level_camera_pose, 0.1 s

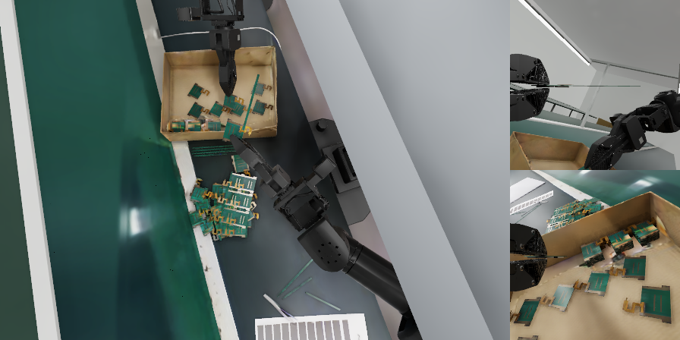R -77 652 365, 0 71 -71, 34 66 66, 3. L -47 538 183, -69 -21 69, 13 91 40, 3. Camera 766, 0 98 20, 100 0 0
R481663341500571429534566566003 L488635296431479569513591540003

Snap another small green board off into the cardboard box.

R483672358501581442536554576000 L488635296431479569513591540000
